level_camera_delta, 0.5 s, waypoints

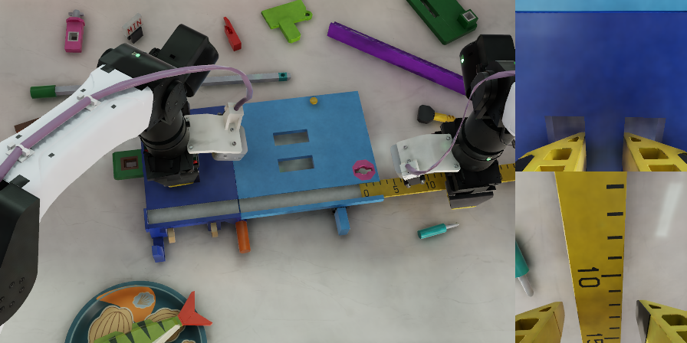R 305 818 357, 0 100 -1, -14 1 99, 47. L -77 817 372, 10 99 5, 15 4 -99, 21. Camera 859, 4 91 41, 100 -4 0

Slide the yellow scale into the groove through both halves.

R505504500501498500501 L500500500500500500479
